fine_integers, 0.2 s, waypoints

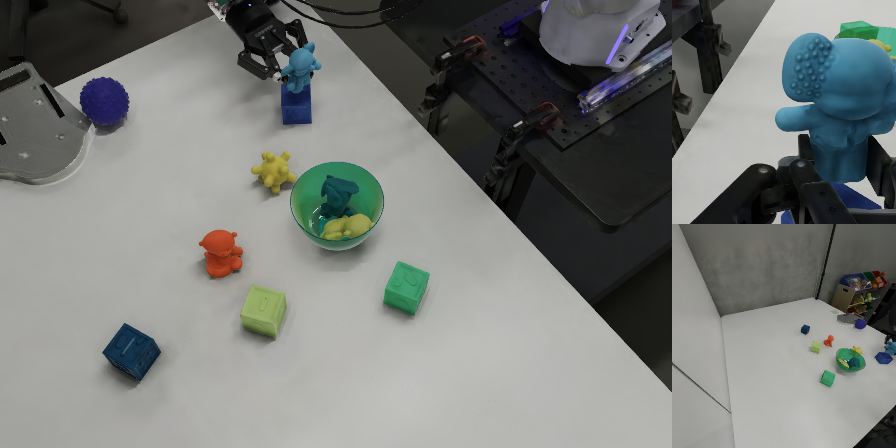R 419 -246 103, -10 94 -32, 99 10 0, 38. Camera 858 491 1042, -29 -42 -86, -82 58 0
41884,-24597,10288,-13564,-15078,-9726,3784

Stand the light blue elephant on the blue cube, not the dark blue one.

42225,-25474,9082,-13551,-15132,-9889,3
